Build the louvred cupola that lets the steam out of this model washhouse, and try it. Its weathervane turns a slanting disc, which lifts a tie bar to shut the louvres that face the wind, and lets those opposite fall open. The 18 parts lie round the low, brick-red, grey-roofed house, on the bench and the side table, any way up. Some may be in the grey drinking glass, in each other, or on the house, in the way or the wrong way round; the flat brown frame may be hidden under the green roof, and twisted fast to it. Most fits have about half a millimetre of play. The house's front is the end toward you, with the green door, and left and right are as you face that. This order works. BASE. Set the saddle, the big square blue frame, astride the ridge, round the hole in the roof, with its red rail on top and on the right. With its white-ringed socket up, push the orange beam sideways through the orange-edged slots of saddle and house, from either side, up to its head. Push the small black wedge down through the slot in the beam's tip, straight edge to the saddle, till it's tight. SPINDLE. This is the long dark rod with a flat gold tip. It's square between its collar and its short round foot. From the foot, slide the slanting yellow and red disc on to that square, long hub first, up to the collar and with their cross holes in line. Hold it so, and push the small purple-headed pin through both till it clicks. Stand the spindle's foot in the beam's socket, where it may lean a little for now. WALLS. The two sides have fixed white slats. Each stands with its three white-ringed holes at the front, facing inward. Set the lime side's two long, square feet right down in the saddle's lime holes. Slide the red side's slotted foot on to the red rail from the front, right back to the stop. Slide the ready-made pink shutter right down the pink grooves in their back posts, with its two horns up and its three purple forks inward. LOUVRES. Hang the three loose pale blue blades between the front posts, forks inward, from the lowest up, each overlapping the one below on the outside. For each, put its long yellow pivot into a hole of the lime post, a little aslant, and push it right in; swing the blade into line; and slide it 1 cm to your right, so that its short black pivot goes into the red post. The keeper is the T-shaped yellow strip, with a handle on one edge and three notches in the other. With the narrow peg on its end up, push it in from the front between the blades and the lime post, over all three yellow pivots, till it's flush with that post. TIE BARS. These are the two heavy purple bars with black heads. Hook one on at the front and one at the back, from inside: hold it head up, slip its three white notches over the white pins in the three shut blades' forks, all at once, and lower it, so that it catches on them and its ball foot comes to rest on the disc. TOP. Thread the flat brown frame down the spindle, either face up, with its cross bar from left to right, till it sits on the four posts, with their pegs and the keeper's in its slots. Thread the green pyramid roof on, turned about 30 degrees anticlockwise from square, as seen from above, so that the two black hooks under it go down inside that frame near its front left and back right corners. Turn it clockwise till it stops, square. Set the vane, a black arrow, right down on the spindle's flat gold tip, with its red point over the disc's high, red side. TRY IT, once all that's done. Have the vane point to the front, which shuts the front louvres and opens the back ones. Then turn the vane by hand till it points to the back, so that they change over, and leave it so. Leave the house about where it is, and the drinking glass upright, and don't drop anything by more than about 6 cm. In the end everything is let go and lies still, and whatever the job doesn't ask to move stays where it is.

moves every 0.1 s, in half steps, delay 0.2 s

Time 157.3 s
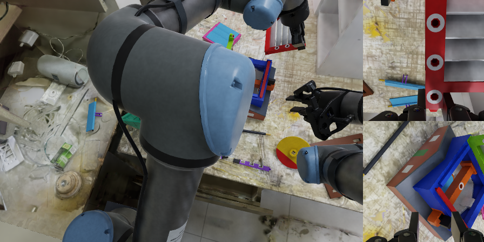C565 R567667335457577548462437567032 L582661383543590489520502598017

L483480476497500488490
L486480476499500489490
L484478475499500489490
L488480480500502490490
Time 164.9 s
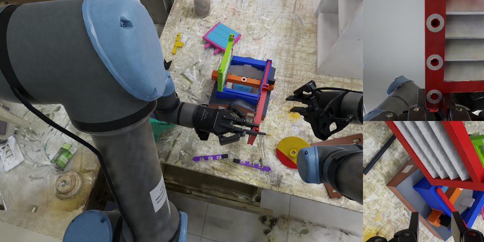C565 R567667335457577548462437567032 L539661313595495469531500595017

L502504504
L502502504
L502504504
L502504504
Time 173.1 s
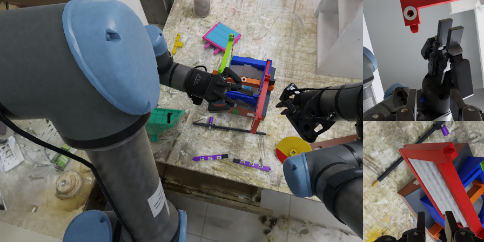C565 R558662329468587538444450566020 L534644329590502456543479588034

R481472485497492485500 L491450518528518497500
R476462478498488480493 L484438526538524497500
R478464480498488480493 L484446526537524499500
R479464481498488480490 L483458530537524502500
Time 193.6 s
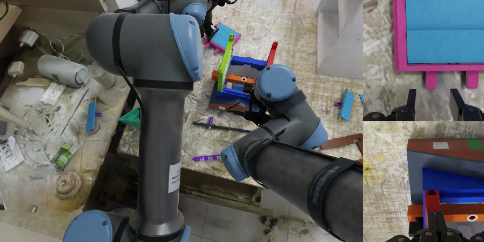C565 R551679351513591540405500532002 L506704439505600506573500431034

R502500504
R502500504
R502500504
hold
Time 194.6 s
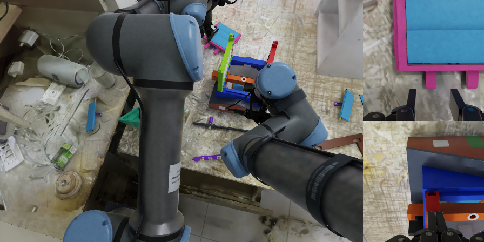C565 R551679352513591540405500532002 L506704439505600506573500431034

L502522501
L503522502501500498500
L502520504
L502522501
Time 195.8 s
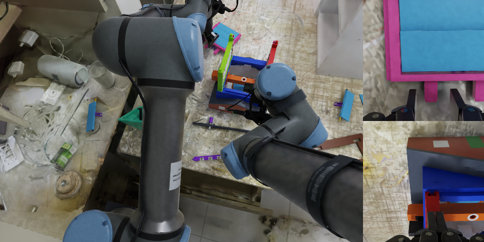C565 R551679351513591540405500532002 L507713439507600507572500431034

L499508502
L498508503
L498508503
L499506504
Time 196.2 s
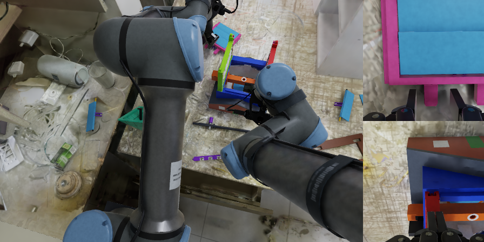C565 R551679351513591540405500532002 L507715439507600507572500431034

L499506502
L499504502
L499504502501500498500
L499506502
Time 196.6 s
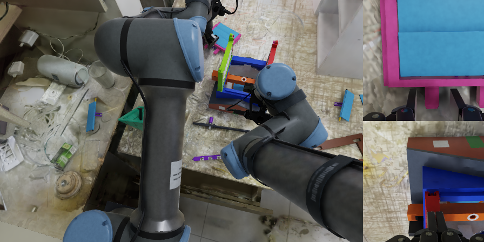C565 R551679351513591540405500532002 L507716439507599507572500431034

L499508502
L499508502
L499506502
L499504504
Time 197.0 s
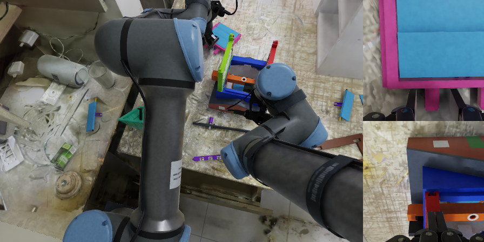C565 R551679351513591540405500532002 L507717439508599507572499431034

L499504504
L499504502
hold
L499500502501500498490
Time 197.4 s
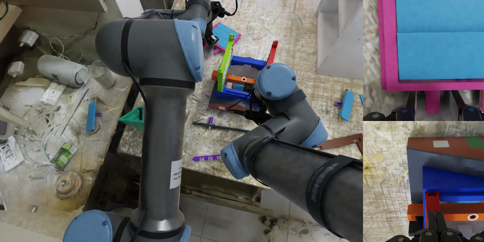C565 R551679351513591540405500532002 L507718439508599507572499431034

L499498502501500498490
L499498502501500498466
L499498502500500500475
L499496504500500500476
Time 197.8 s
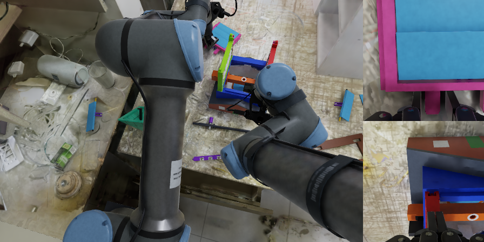C565 R551679351513591540405500532002 L507718439508599507572499431023

L500496503500500500485
L500500500500500500485
L500500500500500500485
hold
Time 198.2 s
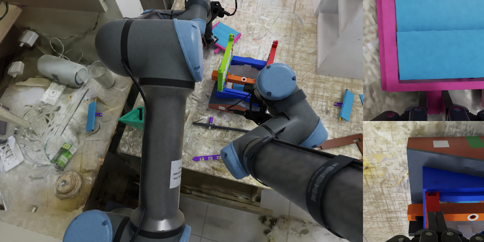C565 R551679351513591540405500532002 L507718440508599507572499431015

hold
R498496496 L500488500
R495494491 L500478500
R492490488500498500498 L500468500
R492488491 L500466500
R492488494502496501498 L501468498
R485478493504496501498 L502452491497498500490
R478470493506494499498 L504438485494496501490
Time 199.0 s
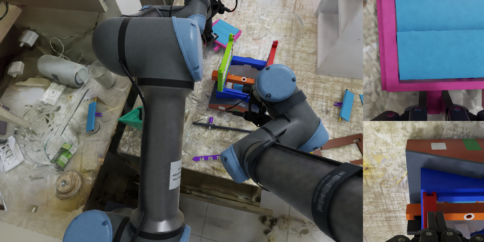C565 R550677350513590541405499531002 L507712440508599507572499431015

R481470495506494499498 L504440483493494502490
R488480498503496500498 L507458485493494502490
R493486502503496500498 L504468488496494502490
R492484501 L504468488494496501490
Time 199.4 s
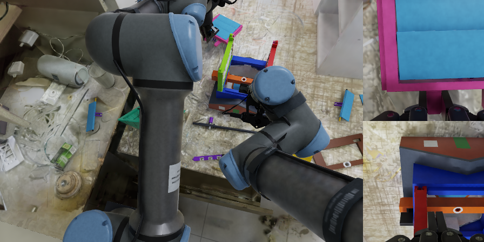C565 R547672349511589544404498527002 L507703437507600504574497433015

R492484501504496501498 L504466488494496501490
R492484501 L506468487494496501490
R490484503504496501498 L507466488496494502490
R493488502 L506474489
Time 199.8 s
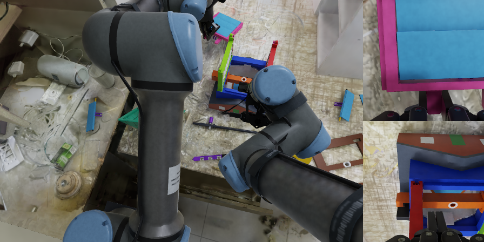C565 R545669349510588546403497525002 L508697435506600500576495436015

R493488502504496498514 L504476488496496502490
R494488501503498500506 L504474488494496501490
R492484501503496500506 L505470484494494501490
R492484501503496500494 L507468485494494501490
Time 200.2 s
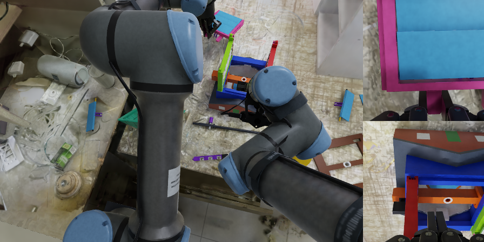C565 R544667349509587548403497524014 L508693432505600497578494438015

R489482501504496498500 L507468485494496501490
R490482503506496499500 L507470485494496501490
R490484503 L507466485494494501490
R493486502 L506470487496494502490
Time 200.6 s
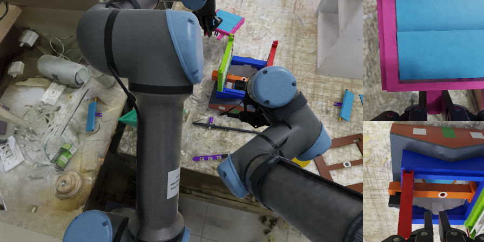C565 R542664349509586550402497521008 L509687430505600494580492441015

R485468506507492501500 L509444469488490503490
R478448508513486500500 L513412452481484505490
R479454507513488500507 L513416454482484503490
R489472504507494501507 L510448472489488501490
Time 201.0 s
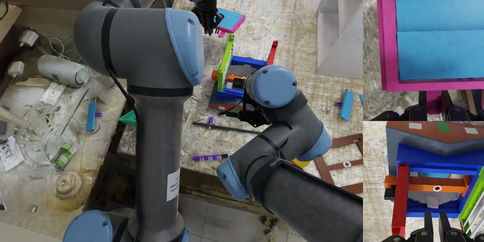C565 R540658350506584555401496516008 L510678424504599487584490447015

R495486503504496501507 L508472483493494502490
R495484503506494499500 L508470483493494502490
R493484502504496498500 L507470482493494502490
R493484502504496498500 L505470481494494501490
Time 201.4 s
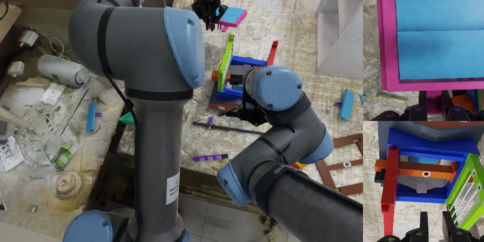C565 R538654351503581558401495512015 L511670420503598480587488453015

R493484502503496500500 L507468482494494501490
R495486503504496501500 L507472485494494501490
R495486503504496501500 L507474485493494502490
R495486503504496501500 L507474482493494502490
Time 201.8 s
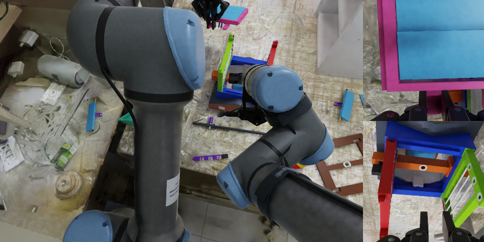C565 R537651351502580560401495510015 L512665417503597476589486457015

R495484503504494501500 L508472481492494501490
R495486503504494501500 L506472479492492501490
R495486503504494498500 L508470481492492501490
R498486503504496498500 L506472479493492502490
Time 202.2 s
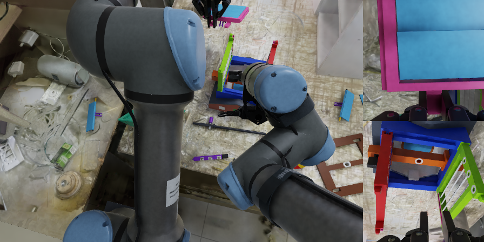C565 R536648352500578563400494506015 L513660414503596472591485461015

R498484503506496499500 L508470481493494502490
R496486502 L507476482493494502490
R496488502503496500507 L507476482493494502490
R498488503503496500507 L508478481492492501490
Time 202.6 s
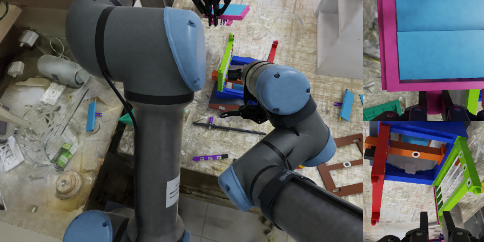C565 R535645352498576565400495504015 L513655410503594467593485466015

R496486505506494499507 L507476478492492501490
R498484506506496499500 L509472479492492501490
R499486504506496499500 L507474478490492503490
R499486504504496501500 L507472478492492501490
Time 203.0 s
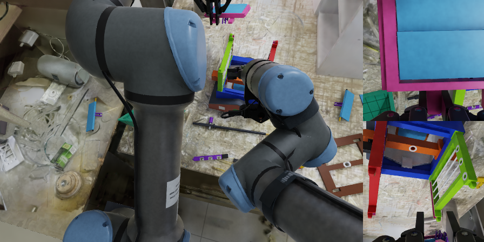C565 R535643353497574567400495501022 L514651406504593462594484471015

R496484505504494501500 L507476478492492501490
R499490502 L505486484494496501490
R499490504503496500500 L505482484493494502490
R499488504504496501500 L506482479492494504490
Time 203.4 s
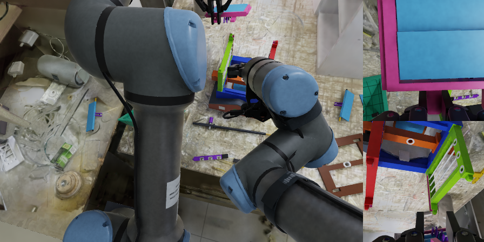C565 R534641354495573569400495497022 L515647403505591458596484477015

R499484507507496501500 L509478476490490503490
R499486504506496499500 L509480476490492503490
R501486506506494499500 L507480475489490501490
R499486504506494499500 L506476477490492503490
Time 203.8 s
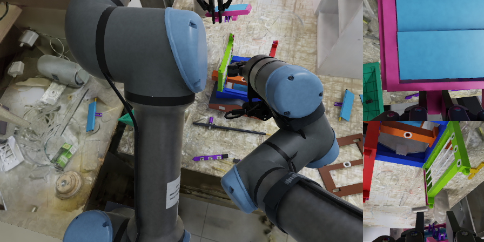C565 R534638354493570571400495495022 L516643399506588453597484482015

R500490503504496501500 L508484481492492501490
R503492502504496501505 L505486481493492502490
R502490504504494501505 L509484476490492503490
R505488507506494499505 L507480472488490503490
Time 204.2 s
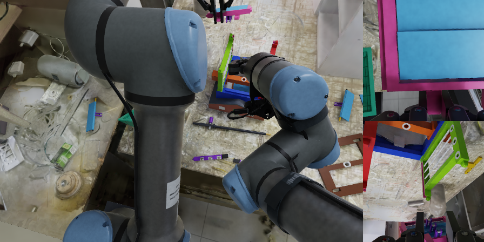C565 R533636355490568573400495492022 L517640395507586449598484488015

R503490505506494499500 L510480472489490501490
R505490507506494499500 L508486473488490503490
R503492505506494499500 L506486477490492503490
R505492507506496499500 L506484477490490503490
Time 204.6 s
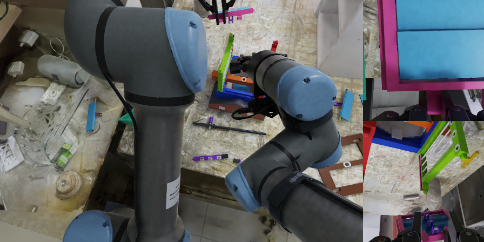C565 R534633356487565575401495487027 L518636390509582443599485495015

R505490507506494499500 L508490471488490503490
R506490505506494499500 L508484468488488503490
R506490505506494499500 L508484471488490503490
R505490507506494499500 L508486471488488503490
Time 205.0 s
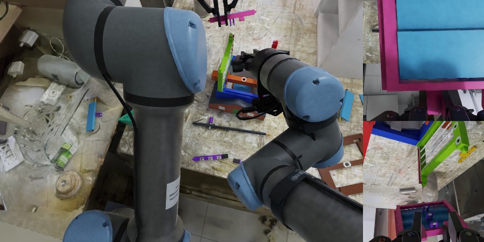C565 R535631357485562577401496483027 L520634385512578438599487502015

R506496505503496500500 L506490479490492503490
R506496505504494501500 L505492478490492503490
R508494506506494499500 L506492474490492503490
R509492507508494499500 L509490466488488503490
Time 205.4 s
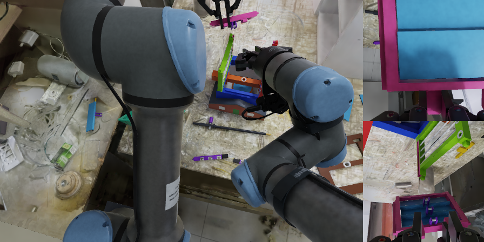C565 R535630358482560578402496480027 L521632381514574434599489508015

R509492507506494499500 L508492468488488503490
R509494507506494499500 L508492471488488503490
R506496505 L505494481492494501490
R505498504503498500500 L504496483493494502490
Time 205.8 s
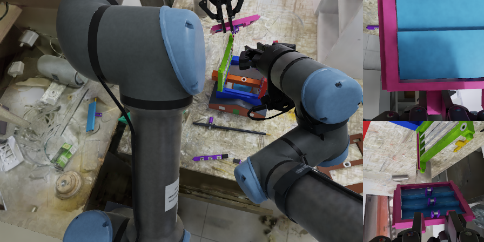C565 R537628359479556580403498476027 L522630375518569429598491516015

R505498504503498500500 L504498483493494502490
R506498505504496501500 L506500477490490503490
R506498505 L506500479492492501490
R508500503503496500500 L505500481492492501490
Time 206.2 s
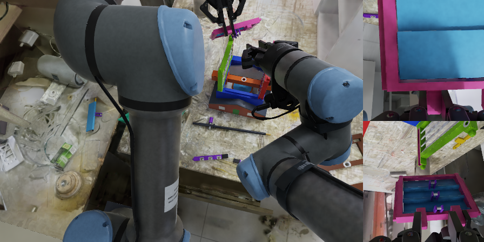C565 R538627360477554581403499474027 L523630372520565427598493521015

R506498502 L505498484493494502490
R505498504 L504498485493494502490
R503500502502498501500 L503500487494496501490
R505500504 L503500487494496501490
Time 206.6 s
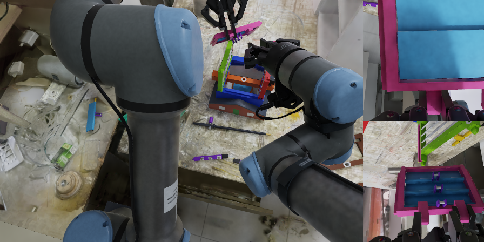C565 R539627360476553581404499472027 L524630369522562425597496525015

L502498491
R504502501 L502498491
R503500502501498498500 L502500491497496500490
R503500502 L502502491
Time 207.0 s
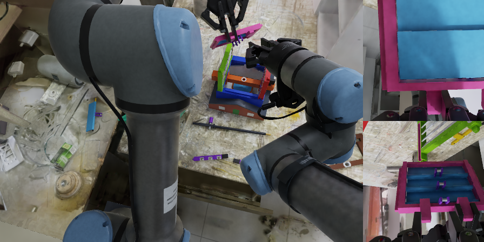C565 R539627360475552582404499471027 L524630367523560424596496527015

R503498502 L503502492497496500490
R503498502502498501500 L502502494
R505498504 L502500494497498500490
R505498504 L502500494497498500490
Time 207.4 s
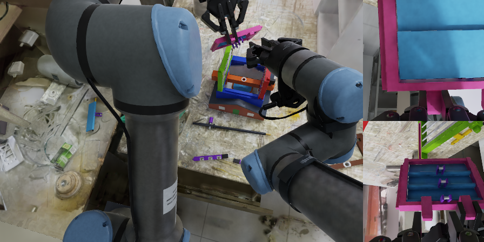C565 R540627361474552582405499470027 L524631366525559423596497529015

L502500494496496502490
R503500502501498498500 L502502494
L502500494
L502500494497498500490
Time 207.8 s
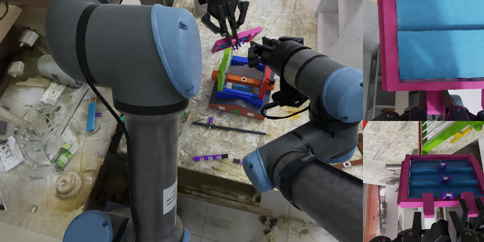C565 R540626361473551582405499470027 L525631365526558423595498530015

R502498501503500500500 L502500494
R503498502 L502502494
R503500502 L501504493497498500490
R503502500500498500500 L502502494
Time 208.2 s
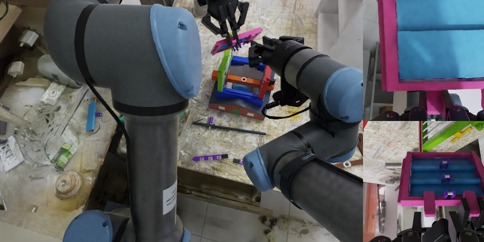C565 R540626361473550582405500469027 L525631364526557422595499531015

L501500496
hold
hold
hold
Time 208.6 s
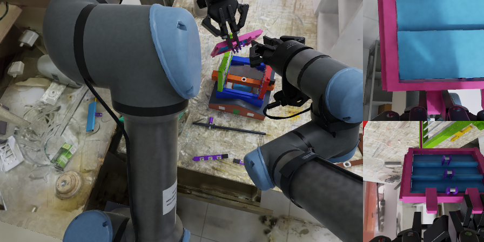C565 R541626361473550582405500468027 L525632363527556422595499532015

hold
R499504507
R496508515
R495510519
R493510518
R496508515499500502500
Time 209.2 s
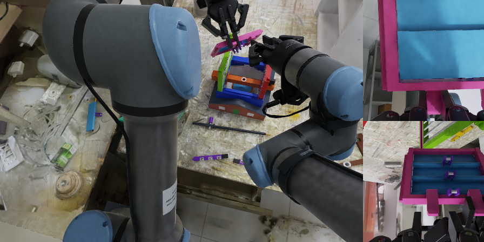C565 R540627363473550582405500468027 L525631363527556422595499532015

R496508515
R497506513
R496508512498502499500
R497506510
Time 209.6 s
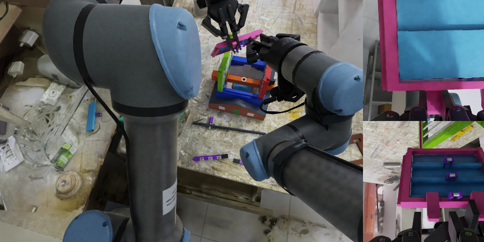C565 R539629366472550582405499468027 L525631363527556422595499532015

R497506510
R497506508
R497504508
R498504506
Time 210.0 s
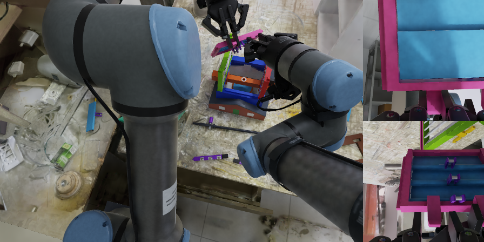C565 R539630368473551582405500469027 L525631363527556422595499532015

R497502508
R498502506499500502500
R498502506
R499504504
